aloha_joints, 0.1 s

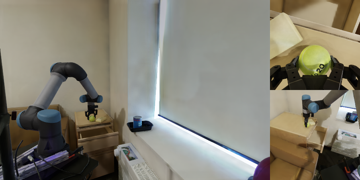R joints -167 -49 95 -136 -90 125, 604 275 24, 0 0 -100, -93 37 0, 61. Camera -458 -813 531, 88 45 -13, 46 -89 1
[-2.917, -0.861, 1.663, -2.375, -1.567, 2.175, 0.72]

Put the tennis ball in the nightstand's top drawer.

[-2.919, -0.874, 1.665, -2.364, -1.567, 2.173, 0.25]
